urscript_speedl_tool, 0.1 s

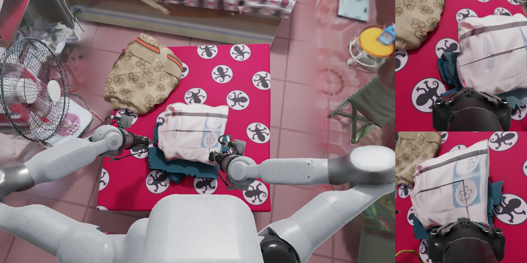R 48 1094 280, -33 85 41, 91 40 -9, 0. L -204 1117 340, 36 90 24, 90 -27 -35, 0. Camera 1277, 0 94 33, 100 0 0

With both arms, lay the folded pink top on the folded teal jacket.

speedl(in_tool([0.000, 0.000, 0.000, 0.00, 0.00, 0.00]), a=5) # right
rq_move(255) # right
speedl(in_tool([-0.003, 0.004, -0.001, 0.00, 0.00, 0.00]), a=5) # left
rq_move(255) # left
